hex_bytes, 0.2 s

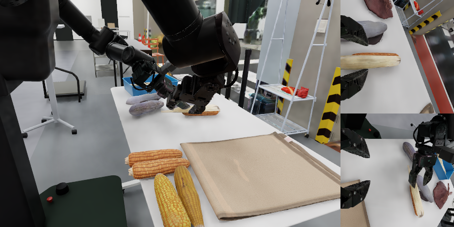R 36 284 680, -23 69 69, 96 26 7, 53. L 79 361 956, 74 61 30, 13 31 -94, 54. Camera 426, 0 40 92, 100 0 0

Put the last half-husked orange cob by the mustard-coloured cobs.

7FF8008068008008006D58058168078008008006D0
